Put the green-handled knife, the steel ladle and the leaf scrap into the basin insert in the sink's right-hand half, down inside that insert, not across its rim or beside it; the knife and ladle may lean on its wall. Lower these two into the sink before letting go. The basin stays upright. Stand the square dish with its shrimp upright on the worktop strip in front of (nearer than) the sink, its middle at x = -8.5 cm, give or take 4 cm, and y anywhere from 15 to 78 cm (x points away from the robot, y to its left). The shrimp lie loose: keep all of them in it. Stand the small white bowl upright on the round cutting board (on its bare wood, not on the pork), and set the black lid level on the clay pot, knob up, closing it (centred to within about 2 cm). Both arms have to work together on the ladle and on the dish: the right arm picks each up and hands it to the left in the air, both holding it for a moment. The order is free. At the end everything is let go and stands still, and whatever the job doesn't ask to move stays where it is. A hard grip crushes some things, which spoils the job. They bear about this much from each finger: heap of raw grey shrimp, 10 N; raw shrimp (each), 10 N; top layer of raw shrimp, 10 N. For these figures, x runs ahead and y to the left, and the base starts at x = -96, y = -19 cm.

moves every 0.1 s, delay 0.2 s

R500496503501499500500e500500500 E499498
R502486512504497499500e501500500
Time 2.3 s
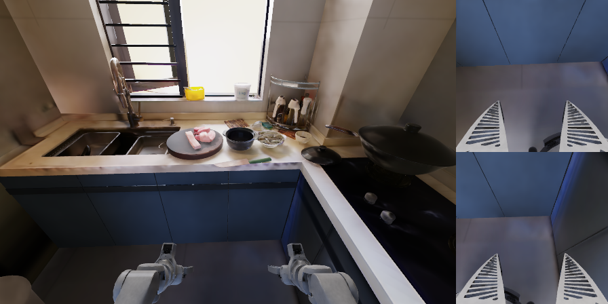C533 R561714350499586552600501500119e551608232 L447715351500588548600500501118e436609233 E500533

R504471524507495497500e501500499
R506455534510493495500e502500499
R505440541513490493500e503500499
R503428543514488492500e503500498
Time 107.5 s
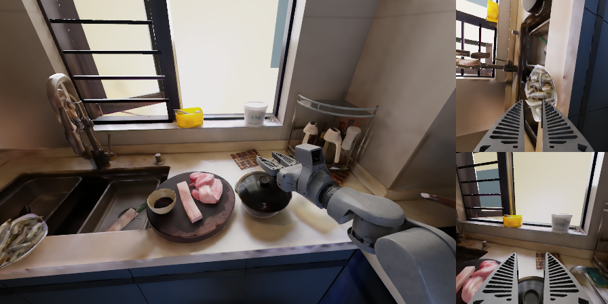C533 R532588378461520590591500540053e573609233 L345613301488546588515589456033e406541171 E500533

R502485504501492495500
R504487506502490492500
R503488507503488490500
R504488509503486490500
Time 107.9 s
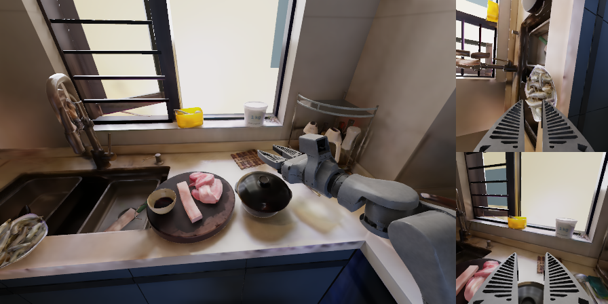C533 R533583379453522586587494549053e580608242 L345613301488546588515589456033e406541171 E500533

R505487509503485489500
R506487510503486489500
R506487510504486489500
R506491507503492493500
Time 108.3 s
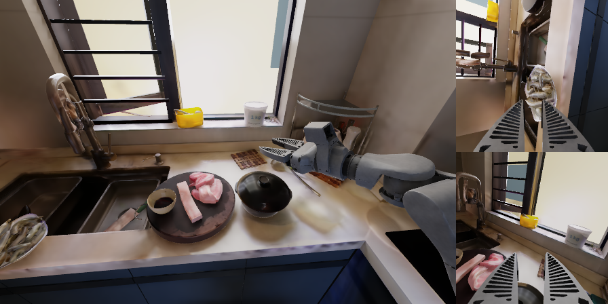C533 R534579382439527575573481566053e595602252 L345613301488546588515589456033e406541172 E500533

R504495504502498497500
hold
hold
hold
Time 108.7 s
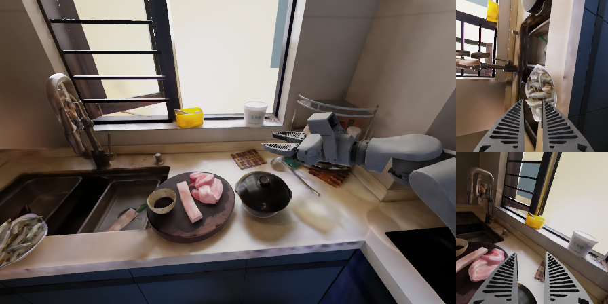C533 R535577383436529571567475570053e601597257 L345613301488546588515589456033e406541172 E500533

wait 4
R507508507498502499500e500499503
R525529523494506497500e497499511
R547557540488511494500e493499520
R563578547482515491500e490497528
R573587544479518490500e489495533
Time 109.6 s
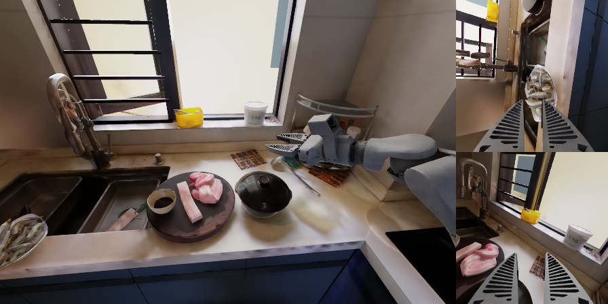C533 R545588392444537574571476566053e600597261 L345613301488546588515589456033e406541172 E500533

R575584535479518489500e488493533
R569574522481516490500e489492530
R555556511485513492500e491493524
R534534504490509495500e494495516
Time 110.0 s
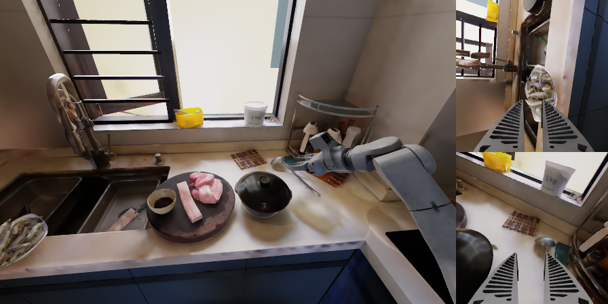C533 R576622406470565570582480553053e596595271 L345613301488546588515589456033e406541172 E500533

R511514501495504498500e497497508
R500503500
R498502499
R499503499
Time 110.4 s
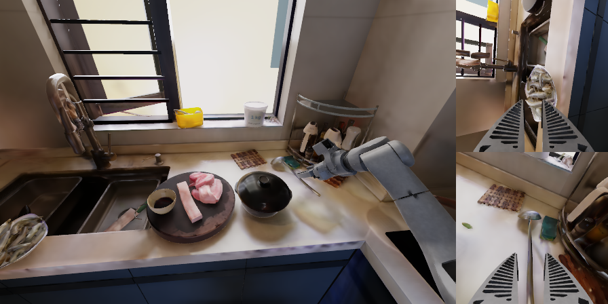C533 R584630407479572566586480548053e595593276 L345613301488546588515589456033e406541172 E500533

R499503498
R498502499
hold
hold
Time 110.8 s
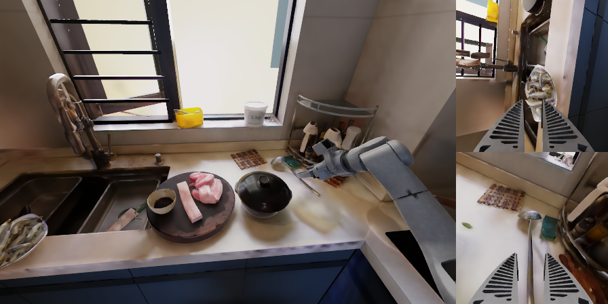C533 R584631407479572566586481548053e595593276 L345613301488546588515589456033e406541172 E500533

hold
hold
R498504504500499500477
R497508508500499500477
